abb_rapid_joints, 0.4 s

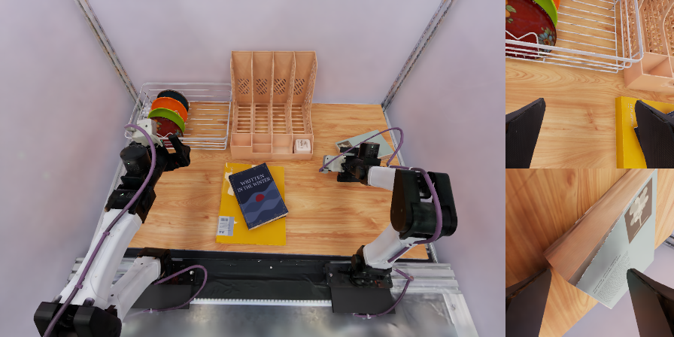R joints -6 98 43 7 -5 -92, 407 -370 37, 67 2 -75, 75 -4 66, 76. L joints -4 50 39 -6 0 -14, 324 274 236, 95 -7 -30, 0 -97 23, 84. Camera -108 14 855, 51 2 -86, 1 -100 -1
T_ROB_R: MoveAbsJ [-5.7,98.0,43.4,6.7,-5.4,-91.6], vmax, fine, tool0;
T_ROB_R: g_MoveTo 76.0;
T_ROB_L: MoveAbsJ [-3.8,50.0,39.1,-5.9,0.4,-13.9], vmax, fine, tool0;
T_ROB_L: g_MoveTo 84.4;

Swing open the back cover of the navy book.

T_ROB_R: MoveAbsJ [-5.5,93.7,40.8,6.8,-4.2,-93.8], vmax, fine, tool0;
T_ROB_R: g_MoveTo 76.9;
